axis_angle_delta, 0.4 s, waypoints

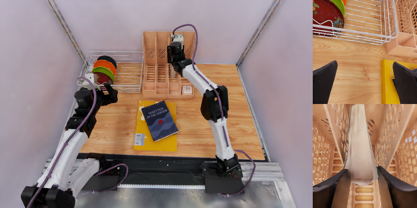R 629 -79 196, 93 0 -36, 1 -100 3, 41. L 324 274 237, 95 -7 -30, 0 -97 23, 84. Camera -108 14 855, 51 2 -86, 1 -100 -1

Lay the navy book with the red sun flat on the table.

right position: -0.7 -0.3 3.4; rotation: 0.34 -0.91 -0.23 2.0; gripper: 0.0
left position: 0.0 0.0 0.0
